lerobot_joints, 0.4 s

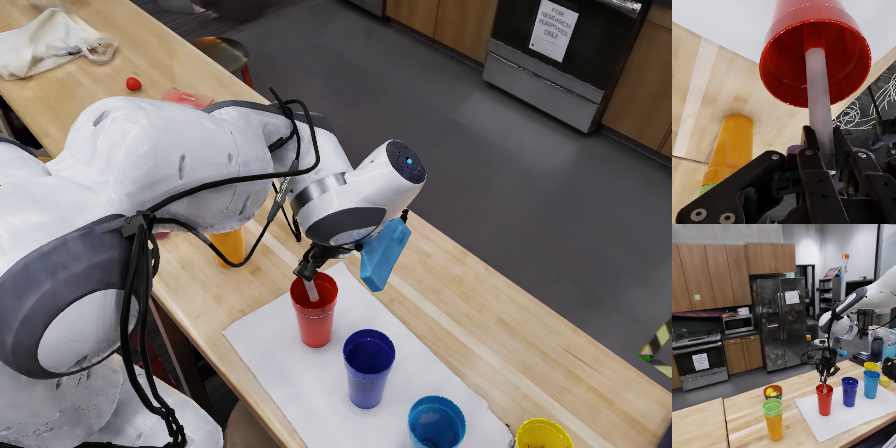R joints 8 -16 -14 -148 26 120 -125, 381 53 213, -12 47 -88, -98 -22 1, 16. Camera -75 -370 972, 55 42 -72, 61 -79 0
{"j1.pos": 7.8, "j2.pos": -15.9, "j3.pos": -14.3, "j4.pos": -148.1, "j5.pos": 26.0, "j6.pos": 120.0, "j7.pos": -124.6, "grip.pos": 18}

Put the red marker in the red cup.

{"j1.pos": 9.0, "j2.pos": -6.2, "j3.pos": -15.1, "j4.pos": -150.2, "j5.pos": 32.1, "j6.pos": 130.4, "j7.pos": -133.2, "grip.pos": 0}
